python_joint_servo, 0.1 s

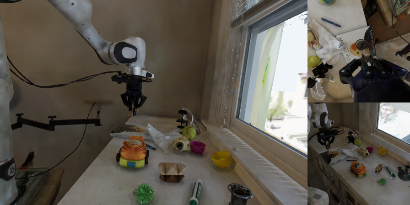R joints 19 -5 12 -129 1 126 -22, 436 265 92, 1 1 -100, -80 60 0, 21. Camera 329 -562 266, 24 96 -14, 97 -23 8
arm.servo_j([0.338, -0.094, 0.204, -2.256, 0.023, 2.194, -0.393])
arm.gripper.move(0.021)

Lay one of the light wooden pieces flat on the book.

arm.servo_j([0.342, -0.044, 0.215, -2.243, 0.007, 2.221, -0.342])
arm.gripper.move(0.000)
